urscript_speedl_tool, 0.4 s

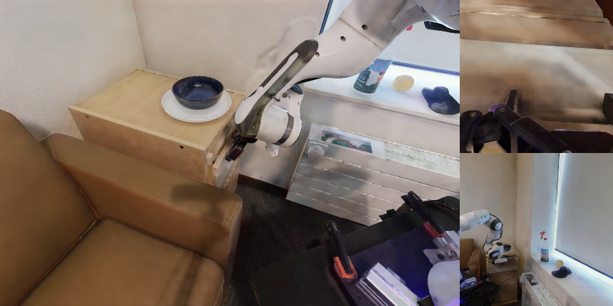R 38 580 603, -43 89 14, -32 0 -95, 85. Camera 470, 4 70 72, 100 -6 0

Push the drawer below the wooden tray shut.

speedl(in_tool([-0.002, 0.001, 0.002, 0.01, 0.00, -0.01]), a=5)
rq_move(1)
